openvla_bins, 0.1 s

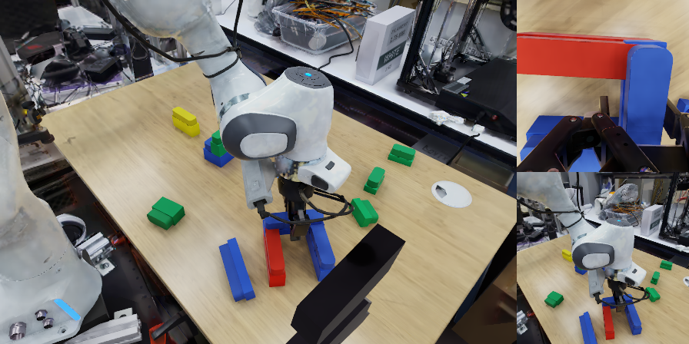R 73 115 727, 0 74 67, -13 -67 74, 51. Camera 624, 0 -74 -68

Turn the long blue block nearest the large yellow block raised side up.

128 128 128 128 128 128 148
